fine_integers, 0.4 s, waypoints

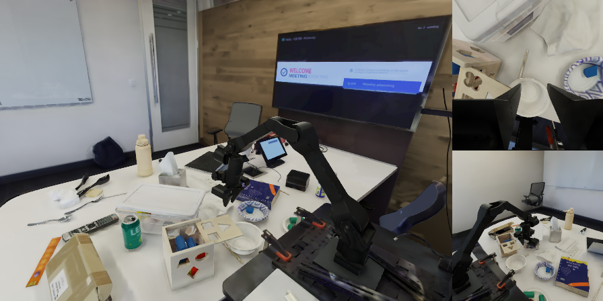R 442 26 158, 5 11 -99, 18 -98 -10, 44. Camera -87 566 659, 67 -65 -35, -68 -73 4
44211,2586,15762,-30203,-2706,-838,4365

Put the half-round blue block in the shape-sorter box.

45757,-12029,11705,-29216,-7637,-1937,4452
